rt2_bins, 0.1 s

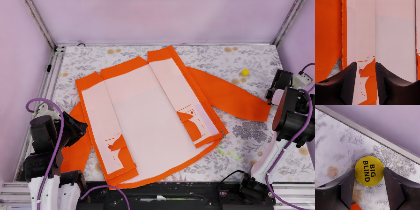R 392 -538 34, 36 -71 -61, -86 -50 7, 48. L 194 294 179, 81 -4 -58, 33 -79 52, 29. Camera -173 0 971, 50 2 -86, 1 -100 -2

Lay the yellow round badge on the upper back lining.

0 128 128 129 127 127 128 146 128 128 128 128 128 128 166
